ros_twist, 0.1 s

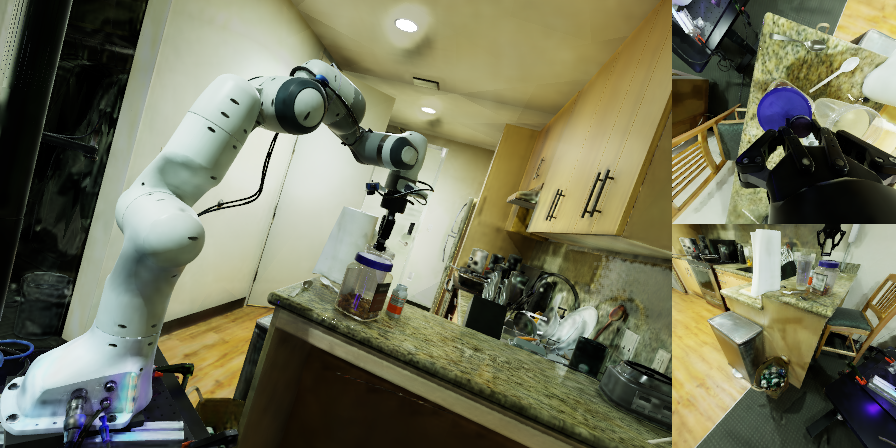R 640 30 205, -2 -2 -100, 70 71 -3, 40. Camera -218 -674 328, 68 73 -9, 71 -63 30

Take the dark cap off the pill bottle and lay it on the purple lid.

twist: {linear: {x: -0.006, y: 0.004, z: -0.033}, angular: {x: 0.00, y: 0.02, z: -0.09}}
gripper: {position: 0.000}
